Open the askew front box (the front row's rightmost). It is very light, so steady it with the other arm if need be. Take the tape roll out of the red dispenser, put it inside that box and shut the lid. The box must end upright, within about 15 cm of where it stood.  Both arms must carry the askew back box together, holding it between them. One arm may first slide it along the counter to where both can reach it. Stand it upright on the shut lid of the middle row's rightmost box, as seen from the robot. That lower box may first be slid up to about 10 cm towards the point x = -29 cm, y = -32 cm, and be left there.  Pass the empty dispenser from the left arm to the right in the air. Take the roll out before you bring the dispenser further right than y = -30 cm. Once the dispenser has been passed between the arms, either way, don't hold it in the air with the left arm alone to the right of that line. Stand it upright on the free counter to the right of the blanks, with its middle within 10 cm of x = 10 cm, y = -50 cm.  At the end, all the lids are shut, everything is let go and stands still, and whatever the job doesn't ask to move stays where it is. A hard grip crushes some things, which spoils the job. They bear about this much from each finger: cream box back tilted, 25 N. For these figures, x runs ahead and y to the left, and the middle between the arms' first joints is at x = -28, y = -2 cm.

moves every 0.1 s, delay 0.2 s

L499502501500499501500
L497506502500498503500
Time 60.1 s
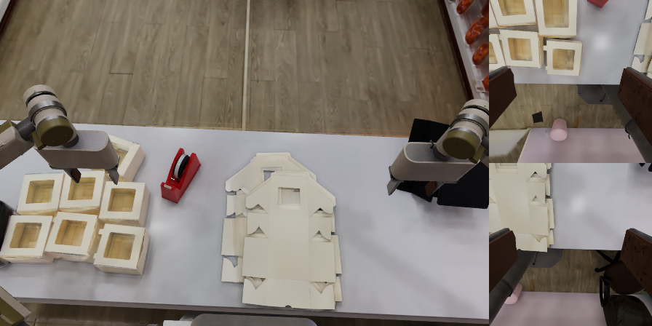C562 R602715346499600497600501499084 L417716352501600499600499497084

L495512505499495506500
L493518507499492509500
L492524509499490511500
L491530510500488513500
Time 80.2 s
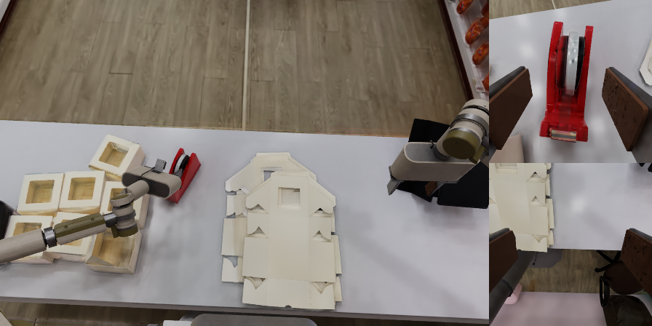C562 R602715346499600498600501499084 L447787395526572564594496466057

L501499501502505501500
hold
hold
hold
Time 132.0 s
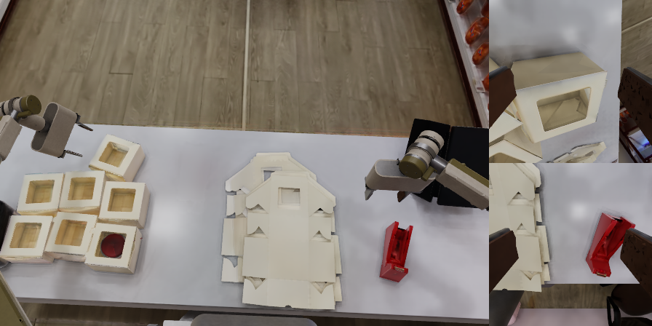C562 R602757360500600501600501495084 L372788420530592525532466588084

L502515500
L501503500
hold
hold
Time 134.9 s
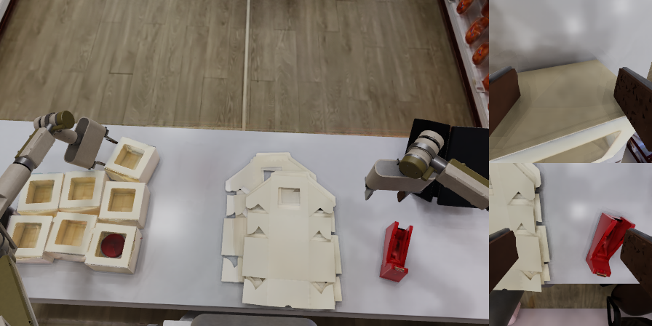C562 R602757360500600501600501495084 L391806419535592521532468589077

L514500495497496501500
L510500496498497500500
L509500495498496500500
L510500493497493501500
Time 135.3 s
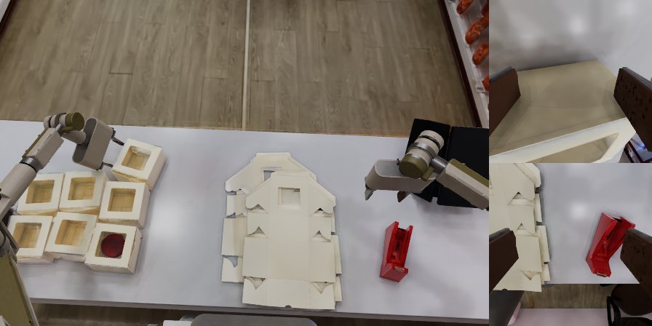C562 R602757360500600501600501495084 L397806418533593518528472592077

L511500492497492501500
L510500493498493501500
L511500495497497501500
L513500497497500500500
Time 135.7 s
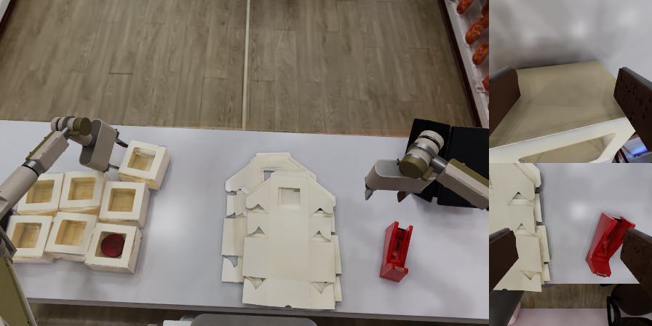C562 R602757360500600501600501495084 L401806415530594518518475595077

L514499499497500500500
L511500499
L511500499498500500500
L512500498497500501500
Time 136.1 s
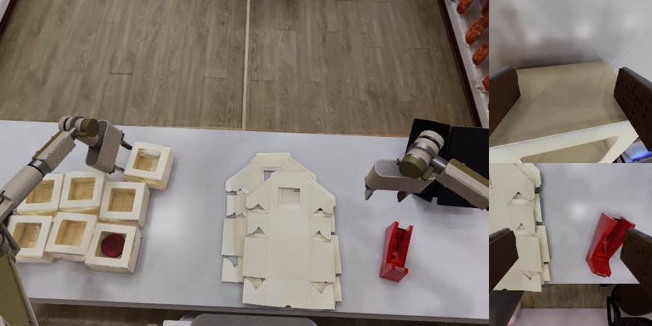C562 R602757360500600501600501495084 L405806414529594515516480597077

L515500498496500501500
L512500499
L511500499
L513500498499500500500
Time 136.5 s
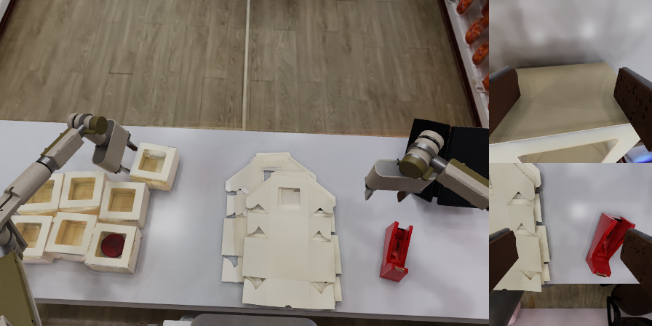C562 R602757360500600501600501495084 L410806413528595511516484597077

L514500498
L511500499
L510500499
L512500498
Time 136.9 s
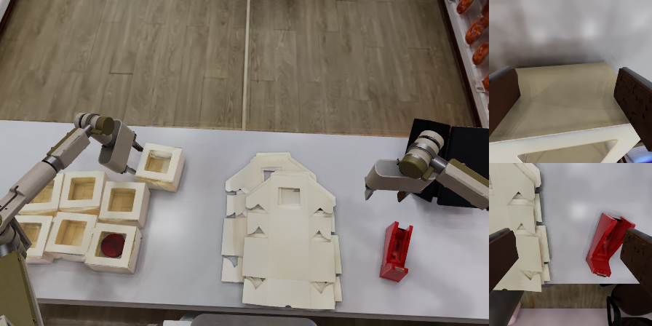C562 R602757360500600501600501495084 L415806412528595510516485598077

L513500498501501500500
L511500498
L509500498501500500500
L509500499
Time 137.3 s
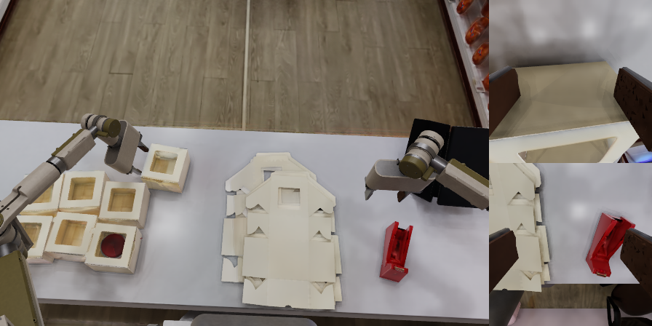C562 R602757360500600501600501495084 L420806411528595510517485597077

L509500499501500500500
L508500499
L507500498501500500500
L506500499
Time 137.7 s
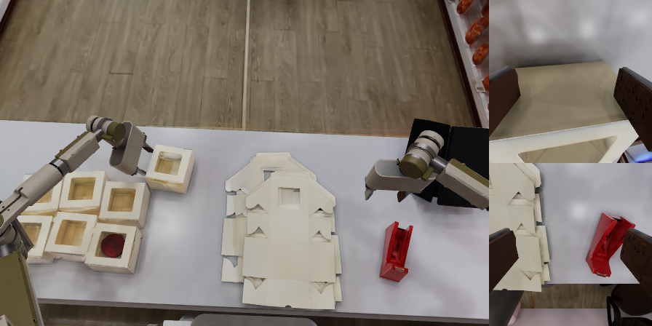C562 R602757360500600501600501495084 L424806410528595512517483597077

L505500499
L504500499501500499500
L504500499
L503500499
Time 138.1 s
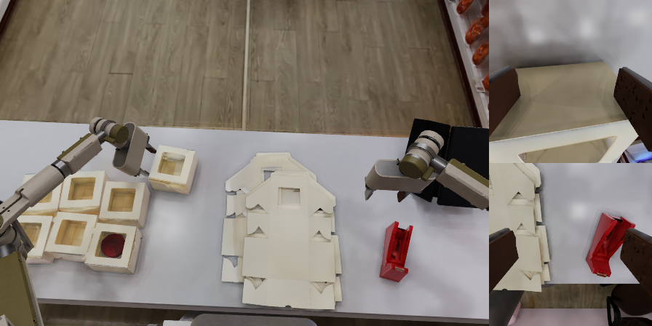C562 R602757360500600501600501495084 L426806410528595513517482597077

L504500500
L504500500
L503500499
L503500499
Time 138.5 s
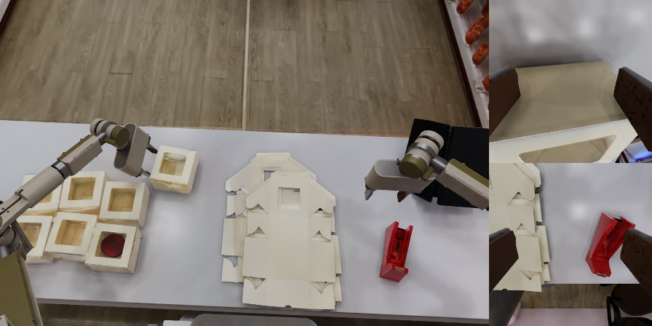C562 R602757360500600501600501495084 L427806410529595513516481597077

L503500500501500500500
L502500500
L502500499
L502500500
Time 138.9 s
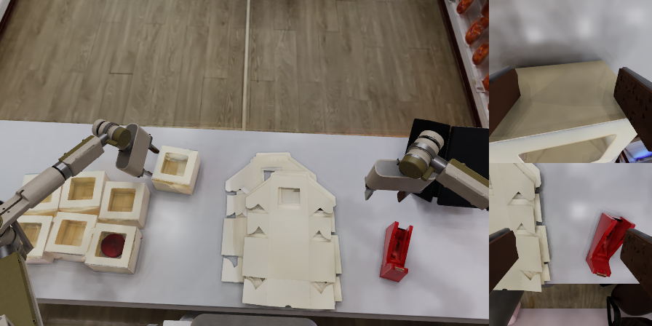C562 R602757360500600501600501495084 L429806410529595514517481597077

L502500500
L502500499
L503500499
L503500500
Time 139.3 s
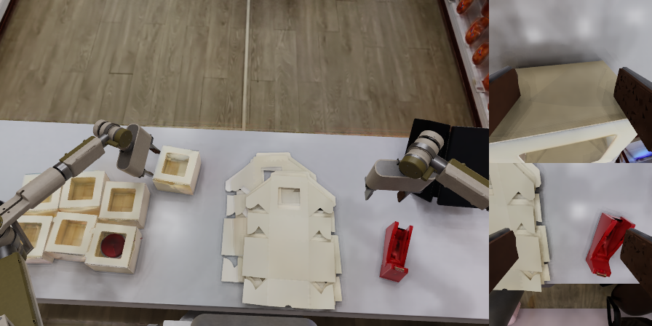C562 R602757360500600501600501495084 L429806409529595514517481597077

L502500500
L502500499
hold
hold
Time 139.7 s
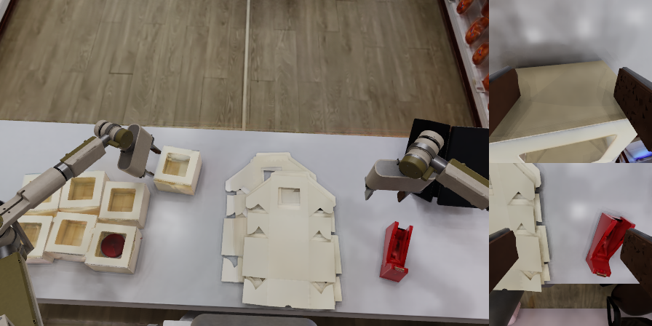C562 R602757360500600501600501495084 L430806409529595514517481597077

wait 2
R497502505500499501500
R489508516503498502500
R479517532507497503500
R467526544509496504500
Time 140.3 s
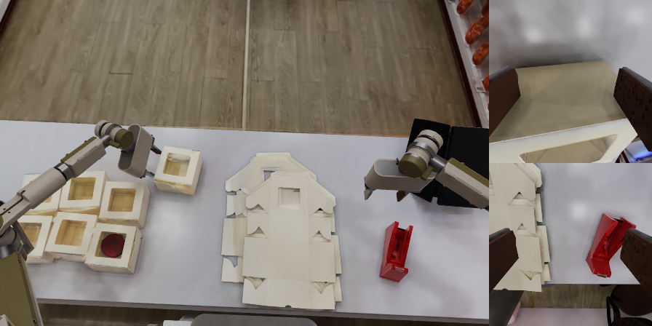C562 R601757361499600502600501496084 L430806409529595514517481597077

R456533553511494504500
R444539559514492505500
R433543560515490506500
R424546556516487506500
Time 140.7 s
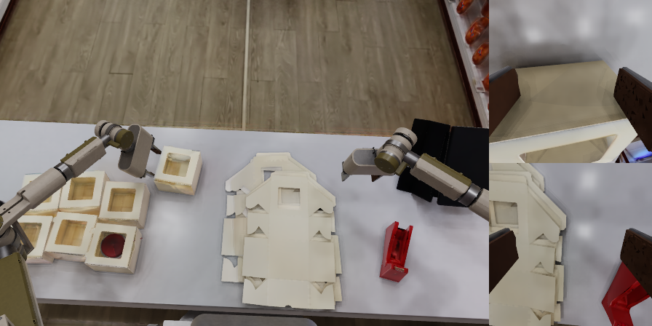C562 R587768383493598518600507504084 L430806409529595514517481597077

R414547549517485507500
R406546538517484507500
R401544524517483507500
R397540510517482507500
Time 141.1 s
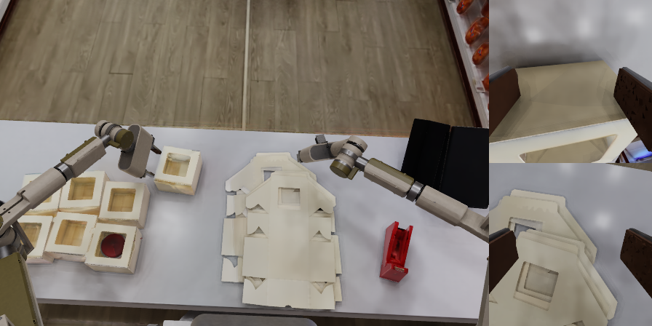C562 R555786409478589541596512526084 L430806409529595514517481597077

R397535497516482507500
R401528485514482507500
R409522476512483507500
R421517472510485506500
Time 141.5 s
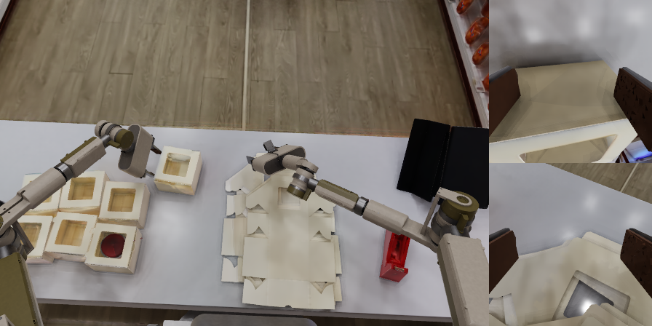C562 R513800416458573554584510553084 L430806409529595514517481597077

R435512472508488505500
R452508476506491504500
R472505484503495503500
R489502493
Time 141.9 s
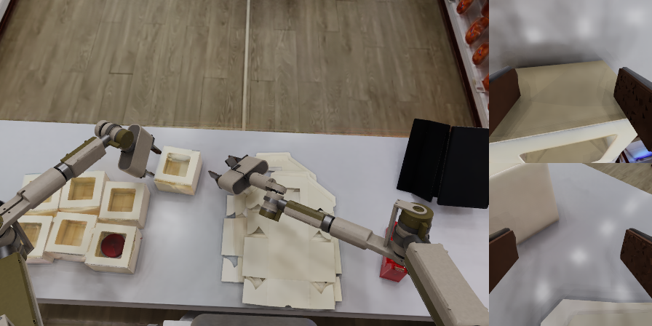C562 R482806407441561553571507570084 L430806409529595514517481597077

R498500499
hold
hold
hold
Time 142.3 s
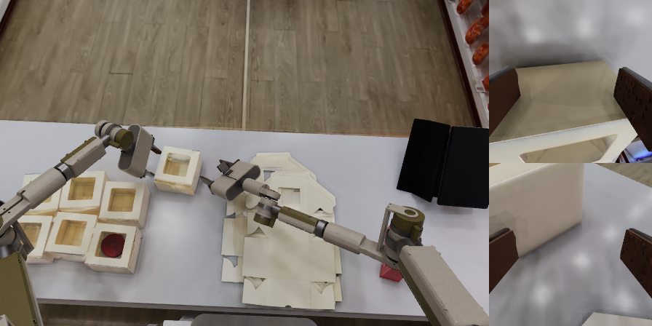C562 R477807404439559553569507572084 L430806409529595514517481597077

R499501500
hold
R498501500
R497501501
R497500500
R497500500
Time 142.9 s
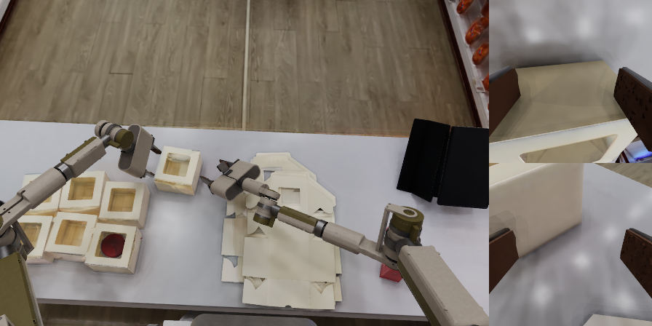C562 R477807404439559553569507572084 L430806409529595514517481597077

R497501500
R497501500
R498500500
R498500500
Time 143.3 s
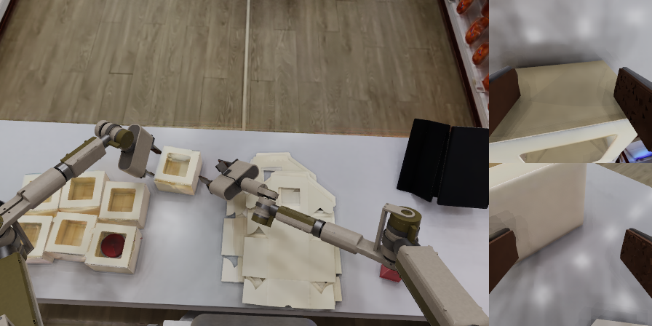C562 R476807405439559553569507572084 L430806409529595514517481597077

R497501500
R497501500
R497500500
R497500500
